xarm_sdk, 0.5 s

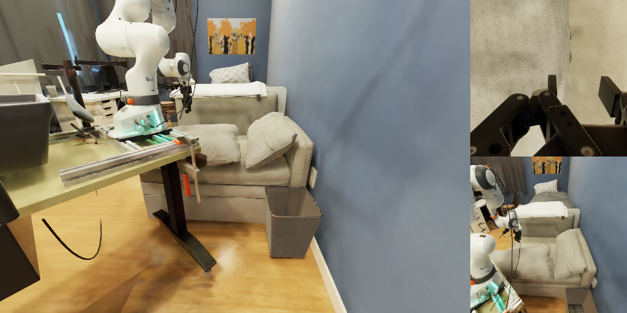R 396 294 767, 4 4 -100, 79 61 6, 47. Camera -335 -829 991, 67 63 -40, 68 -73 0
arm.set_servo_cartesian([395.6, 293.8, 766.6, 176.7, -0.1, 127.7])
arm.set_gripper_position(444)

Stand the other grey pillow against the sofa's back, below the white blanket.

arm.set_servo_cartesian([375.7, 321.4, 766.9, 180.3, 0.1, 133.7])
arm.set_gripper_position(435)
